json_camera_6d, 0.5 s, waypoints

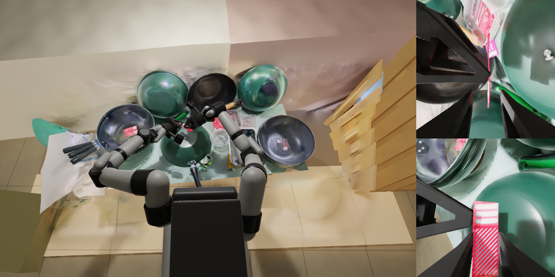R -116 -71 1304, -74 33 58, 49 -32 81, 28. L -153 -74 1295, 61 -22 76, -42 72 55, 32. Camera 1313, 1 -46 -89
{"right": {"position": [-0.116, -0.071, 1.304], "rotation": [-0.453, -0.888, -0.076, 0.492, -0.320, 0.810], "gripper": 0.028}, "left": {"position": [-0.153, -0.074, 1.295], "rotation": [0.672, 0.656, -0.344, -0.425, 0.722, 0.547], "gripper": 0.032}}

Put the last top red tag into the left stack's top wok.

{"right": {"position": [-0.120, -0.070, 1.303], "rotation": [-0.455, -0.887, -0.078, 0.490, -0.322, 0.810], "gripper": 0.023}, "left": {"position": [-0.152, -0.078, 1.305], "rotation": [0.690, 0.646, -0.327, -0.429, 0.728, 0.534], "gripper": 0.032}}
